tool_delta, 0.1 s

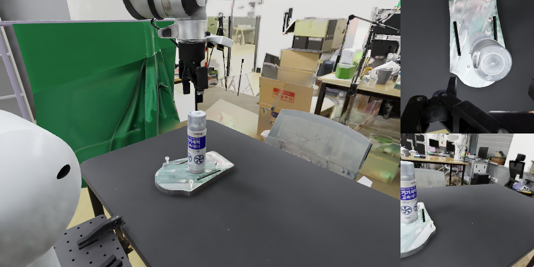R -22 226 701, 1 100 1, 43 1 -90, 88. Camera 506, 0 44 90, 100 0 0

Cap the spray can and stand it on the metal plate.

R500500473499499500500
